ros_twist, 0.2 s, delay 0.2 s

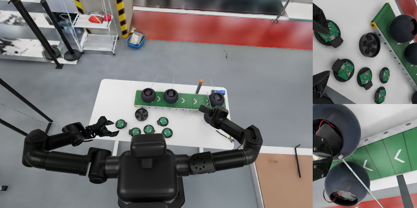R 478 -522 133, 54 -27 -80, 71 -36 60, 5. L 347 244 143, 41 -58 -71, -82 -58 0, 72. Camera -147 -27 1395, 48 -2 -88, -2 -100 1

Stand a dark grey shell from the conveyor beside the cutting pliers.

right_twist: {linear: {x: -0.008, y: 0.002, z: -0.031}, angular: {x: 0.15, y: 0.09, z: 0.02}}
right_gripper: {position: 0.000}
left_twist: {linear: {x: 0.000, y: 0.000, z: 0.000}, angular: {x: 0.00, y: 0.00, z: 0.00}}
left_gripper: {position: 0.072}
